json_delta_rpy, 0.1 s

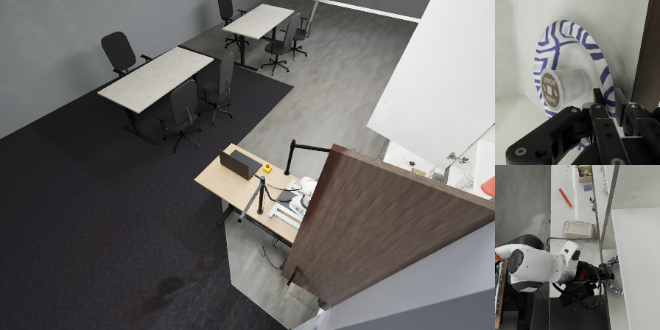R 707 -218 680, 82 6 -57, -57 -4 -82, 16. Camera 152 -1082 1880, -37 50 -78, 81 59 0

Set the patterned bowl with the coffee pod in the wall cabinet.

{}
